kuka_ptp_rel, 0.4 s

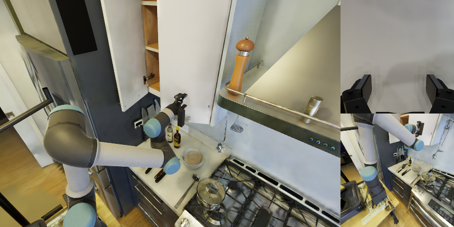R joints -203 -81 113 -212 -58 -270, 665 6 665, 99 15 0, 0 0 -100, 60. Camera 26 -485 1154, 59 56 -58, 68 -73 0

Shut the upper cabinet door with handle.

PTP_REL {A1 3.14, A2 2.45, A3 -3.12, A4 0.80, A5 -3.96, A6 0.13}
GRIP(60.3)
